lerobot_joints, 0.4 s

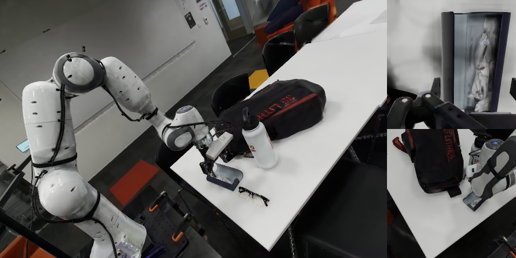R joints 6 31 -5 -139 14 170 -108, 457 -11 59, -2 0 -100, -100 -8 2, 83. Camera 156 -692 681, 36 82 -44, 68 -56 -48
{"j1.pos": 6.1, "j2.pos": 31.3, "j3.pos": -5.2, "j4.pos": -139.4, "j5.pos": 14.3, "j6.pos": 169.7, "j7.pos": -108.1, "grip.pos": 99}

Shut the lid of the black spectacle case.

{"j1.pos": 4.5, "j2.pos": 34.1, "j3.pos": -3.7, "j4.pos": -138.6, "j5.pos": 14.5, "j6.pos": 172.4, "j7.pos": -108.9, "grip.pos": 100}
